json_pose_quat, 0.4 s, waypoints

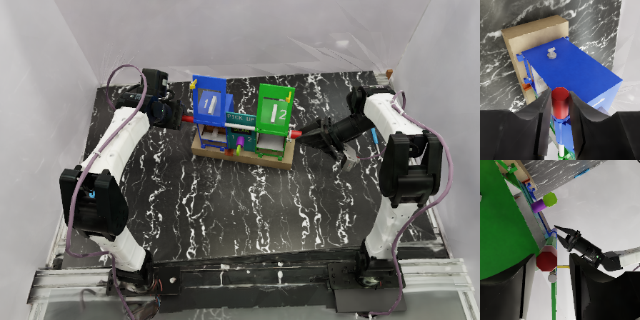R 340 -147 197, -11 81 -58, -89 18 43, 40. L 424 197 200, 55 -4 -83, 81 -19 55, 18. Camera -184 18 967, 51 1 -86, -2 -100 -3
{"right": {"position": [0.340, -0.147, 0.197], "rotation": [0.196, -0.486, 0.744, 0.414], "gripper": 0.040}, "left": {"position": [0.424, 0.197, 0.200], "rotation": [0.199, 0.742, 0.605, 0.211], "gripper": 0.018}}

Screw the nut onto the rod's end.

{"right": {"position": [0.348, -0.156, 0.192], "rotation": [0.306, -0.559, 0.716, 0.287], "gripper": 0.048}, "left": {"rotation": [0.199, 0.741, 0.606, 0.211], "gripper": 0.005}}
